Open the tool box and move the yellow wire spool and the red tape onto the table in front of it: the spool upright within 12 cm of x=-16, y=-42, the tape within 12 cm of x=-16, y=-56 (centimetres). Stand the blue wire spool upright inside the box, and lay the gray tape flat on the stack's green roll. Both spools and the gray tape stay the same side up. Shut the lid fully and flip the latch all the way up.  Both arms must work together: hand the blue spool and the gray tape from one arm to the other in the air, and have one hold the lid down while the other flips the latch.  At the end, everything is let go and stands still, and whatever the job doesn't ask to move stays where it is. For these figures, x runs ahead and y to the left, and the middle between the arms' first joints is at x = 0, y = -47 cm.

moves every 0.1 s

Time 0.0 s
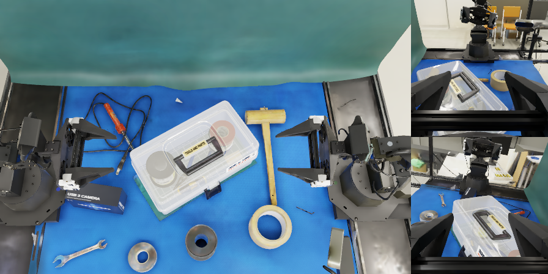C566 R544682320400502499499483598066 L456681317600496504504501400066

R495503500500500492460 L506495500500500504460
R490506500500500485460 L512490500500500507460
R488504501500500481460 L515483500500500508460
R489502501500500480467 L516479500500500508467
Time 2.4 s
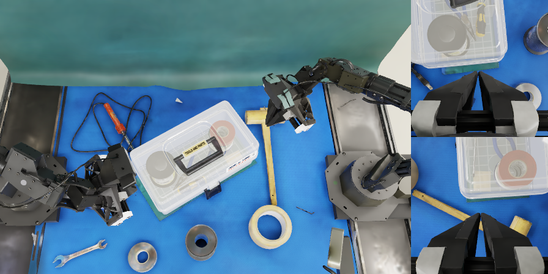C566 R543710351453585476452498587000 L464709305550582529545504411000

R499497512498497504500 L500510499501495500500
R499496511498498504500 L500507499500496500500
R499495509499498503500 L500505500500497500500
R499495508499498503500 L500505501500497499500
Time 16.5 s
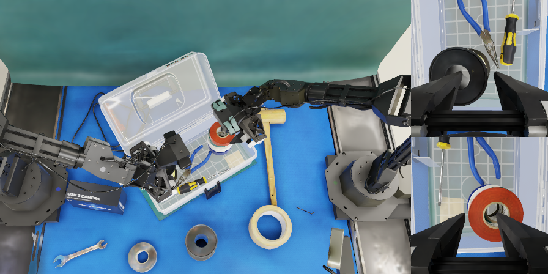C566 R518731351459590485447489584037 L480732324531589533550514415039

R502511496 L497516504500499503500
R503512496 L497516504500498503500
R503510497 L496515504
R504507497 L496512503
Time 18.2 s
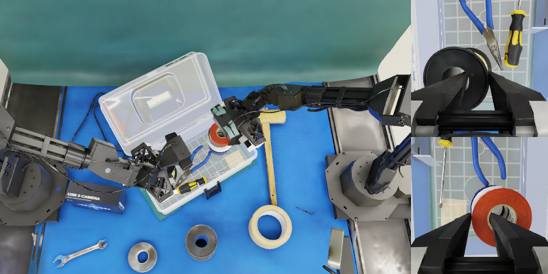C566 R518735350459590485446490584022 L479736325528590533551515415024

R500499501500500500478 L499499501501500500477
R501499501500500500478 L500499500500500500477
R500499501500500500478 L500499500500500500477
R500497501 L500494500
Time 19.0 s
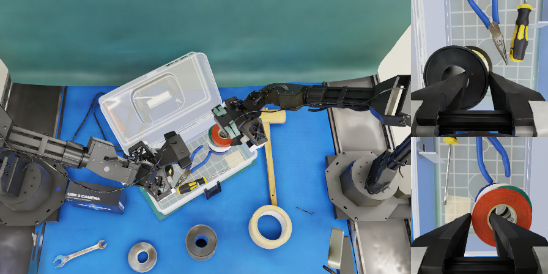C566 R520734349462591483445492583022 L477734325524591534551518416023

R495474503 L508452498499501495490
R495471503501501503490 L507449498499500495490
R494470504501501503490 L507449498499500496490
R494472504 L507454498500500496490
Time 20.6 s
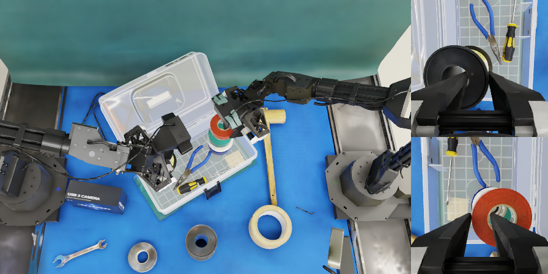C566 R518721349459590484446491584022 L479712325528590534551516416023

hold
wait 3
R502500487500497500490 L501500486500503500490
R504500474501494500490 L502500473500506501490
R506501461500491499490 L502500461500508501490
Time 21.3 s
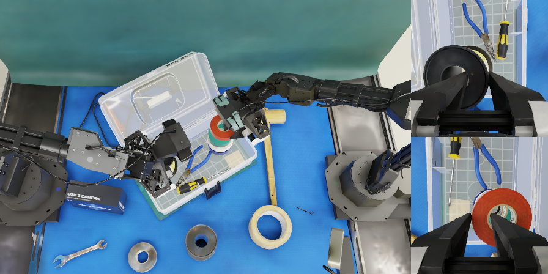C566 R519720346458589484445489582022 L480711320530590532547516413023

R507504452500488498490 L502501458500508501490
R508505453500489498490 L502503460500507501490
R509505454500489498490 L503505461500507502490
R510506454500489498490 L503506461500507502490
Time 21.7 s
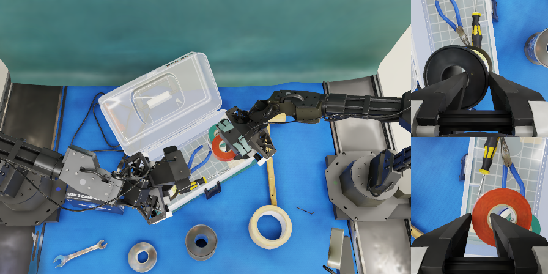C566 R520719331460589479435489575022 L481710305534589529538515409023

R511507453500489498490 L503506459501508502490
R508507467500492498490 L502506472501505502490
R508507468500492498490 L502506472501505502490
R509507464500491498490 L502506469501505502490
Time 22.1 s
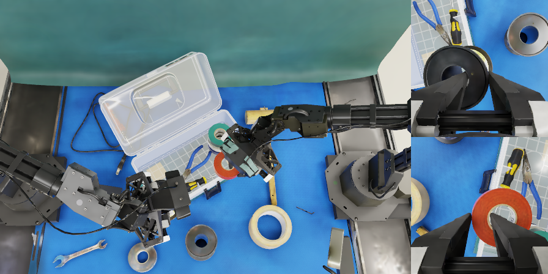C566 R522719319462589475429489569022 L482710293536589526530515406023

R511507455500489497490 L503505462501507502490
R509508466501491497490 L501506471500506502490
R509508467501492498490 L502506471500505502490
R510507465501492498490 L503506469501505502490
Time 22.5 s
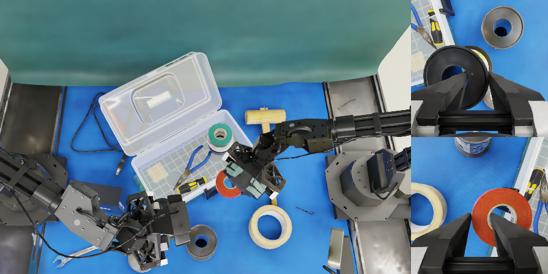C566 R523718307465589472423489562022 L483710282538590523523515404023

R511507457501489498490 L503505461501507502490
R510508467501491498490 L500505469501506501490
R509508468501491498490 L501508471501506501490
R509508466501491498490 L503509471501505502490
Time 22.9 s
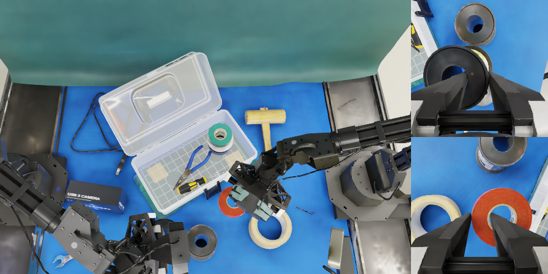C566 R525718296468589469417489555022 L484710270540590520514515402023

R510508458501489498490 L503510465501506502490
R508508468501492498490 L501509475501505502490
R506512469501492498490 L500516476501505501490
R505516466501492498490 L502523475501505501490
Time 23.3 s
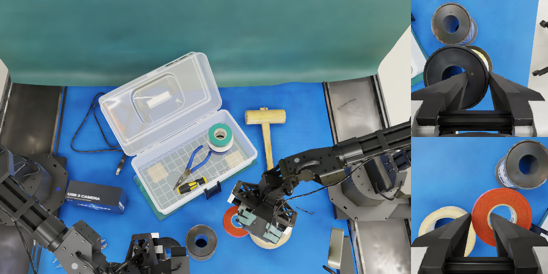C566 R528719284471589466412489547022 L485713260541590517507515401023

R505518465501491498490 L503525476501505501490
R506524466501491499490 L501530476500504501490
R505532469501492499490 L501535478500504501490
R505532475502493499490 L502533483501503501490
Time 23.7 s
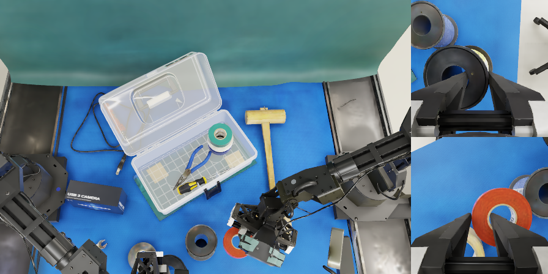C566 R528724273473589463409489540022 L486721252542590514502515401023

R508538477502493497490 L500534488501502501490
R509544479502493497490 L499535491501502502490
R510543483502494497490 L498533494
R510544485502495497490 L497532499502500502490
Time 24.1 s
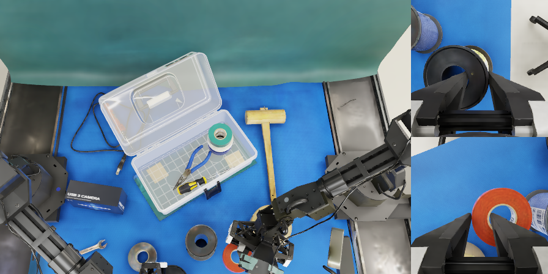C566 R529734266474589462407488535022 L487730247543589512499514401023

R510546486502496497490 L496531502
R511544491502496497490 L496527503
R511539495502497497490 L495523504502500502490
R510531499502498497490 L496515504
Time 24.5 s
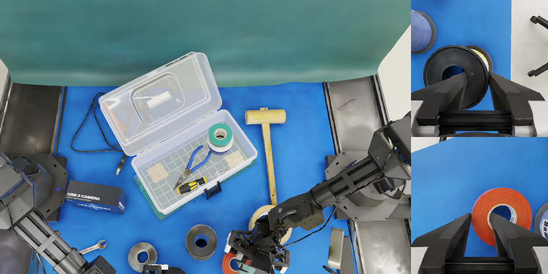C566 R529745263475589461406488533022 L487735247543589512499514401023

R511525500502498497490 L495512504502500502490
R511518500502498497490 L495510505502500502490
R511515501502498497490 L495510504502500502490
R511513500502497497490 L495510504502499503490
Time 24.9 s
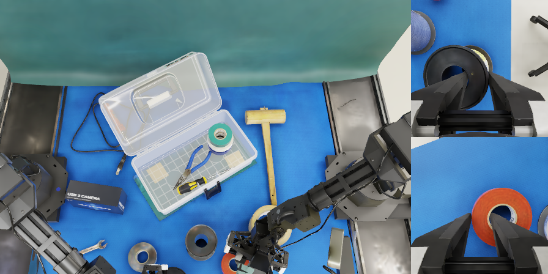C566 R529747263475589461407488534022 L487736247543589512499514401023

R512513501502497497490 L495510505502499503490
R512513501502498497490 L496507504502499502518
R511512501502498497490 L498505503501499501518
R508509500502498498490 L498503502501500501514
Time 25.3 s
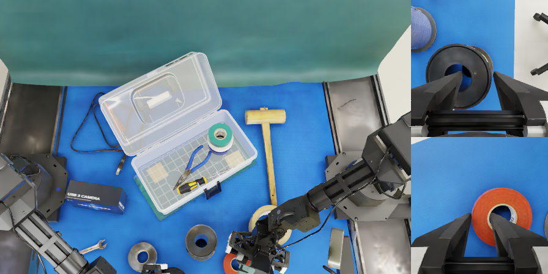C566 R530749264477590462406490533022 L486737248542590514499516401038

R505505499 L498503501
R504503500 L499503501
R502502501 L499502501
L499502501
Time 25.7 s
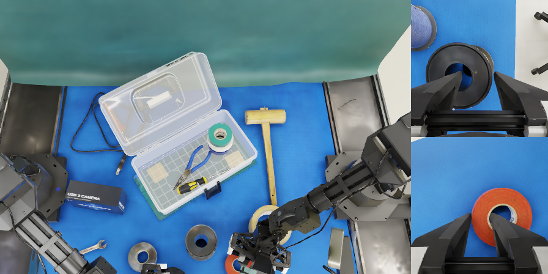C566 R531750263478590463406490531022 L486738248542590514499516401039

R500500500500500500516 L498497499
R500501500500500500516 L498493499
R500495502500500500513 L496486499
R502491503 L496477497
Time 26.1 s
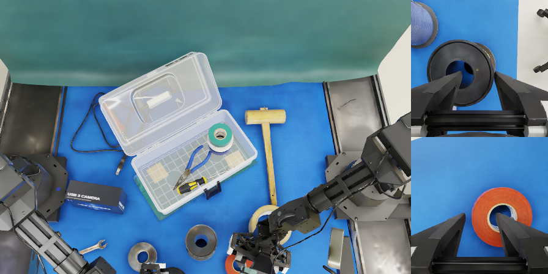C566 R532750264478590463405490531037 L485738249540590516499518402039

R502479504 L497463496
R500466505 L498453495497500498500
R499453504 L500443494497500497500
R497444505 L501440496497500497500
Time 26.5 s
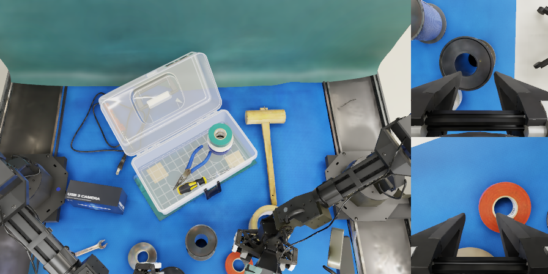C566 R534741265481591463405492530037 L483726248539591517499519402039

R492438504499502503500 L501445497497500497500
R490437505498503503500 L501451496497500497500
R485448508497507502500 L501466495497500497500
R481458512495510501500 L502476496497500497500
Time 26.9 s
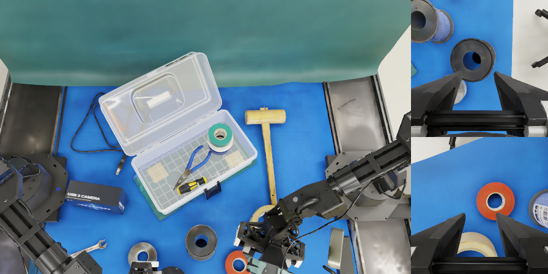C566 R533725266481591463406494533037 L483716248539591516499518402039

R475474516493515500500 L502483497497501497500
R471483518492519499500 L502484497497501497500
R469488519491521499500 L502485497498501497500
R468492520490522499500 L503486497498501497500
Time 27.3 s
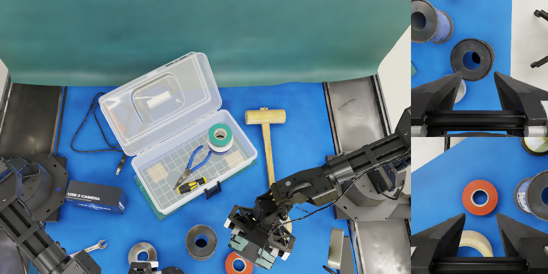C566 R526722272476589460414500552037 L483715247540591516499517402039

R468496520490522499500 L503488498498500498500
R467496521490522499500 L502492499
R467496520490523500500 L501496500
R468496520490523501500
